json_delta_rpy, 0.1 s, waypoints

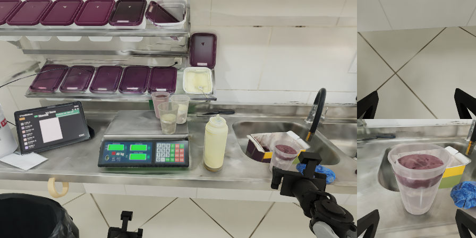R 571 -300 70, 95 -18 -25, -19 -98 0, 89. L 586 276 -305, 77 4 -64, -3 -99 -10, 89. Base. Camera 151 59 494, 88 0 -48, 1 -100 0

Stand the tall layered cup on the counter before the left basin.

{"right": {"position": {"x": -13.3, "y": 1.4, "z": 5.9}, "rotation": {"roll": 0.0, "pitch": 0.1, "yaw": -0.4}, "grip": 1.00}, "left": {"position": {"x": -0.2, "y": 0.1, "z": 0.6}, "rotation": {"roll": 0.0, "pitch": 0.0, "yaw": -0.1}}, "base": {"forward": -0.1, "left": 0.1, "turn_left": 0.1}}
